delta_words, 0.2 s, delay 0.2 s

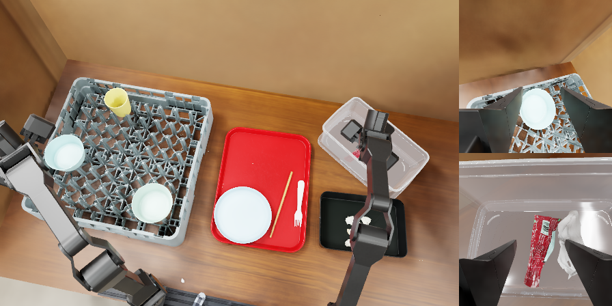R 463 1080 486, 36 84 40, 70 4 -72, 65. L -538 853 383, -51 65 56, 49 -32 81, 50. Camera 1158, 0 92 39, 100 0 0

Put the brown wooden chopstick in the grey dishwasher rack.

R right 38 up 73 near 15 tipaway 4 cw 4 tipright 1 open 21 L right 0 tipaway 0 close 1
